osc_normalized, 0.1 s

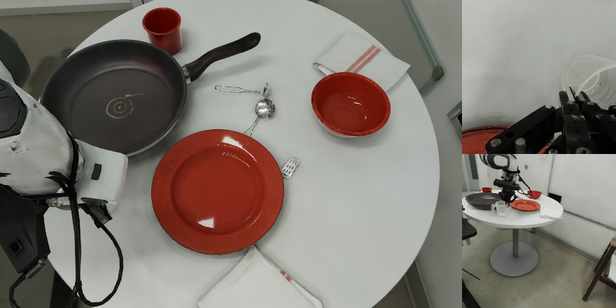R 477 -140 72, -5 8 -100, -58 81 10, 3. Camera 694 -344 640, 4 45 -89, 100 -7 1

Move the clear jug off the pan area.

[-0.003, 0.002, 0.001, 0.000, 0.000, 0.000, 1.00]
